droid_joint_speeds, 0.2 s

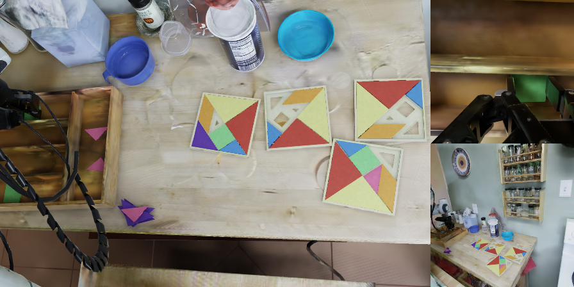R joints 51 36 -7 -101 5 138 35, 469 463 23, 0 0 -100, -9 100 0, 41. Camera 144 -205 856, 28 24 -93, 7 -97 -23

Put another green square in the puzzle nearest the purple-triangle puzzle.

[0.01, -0.13, -0.01, -0.02, -0.02, -0.10, 0.01, 0.61]
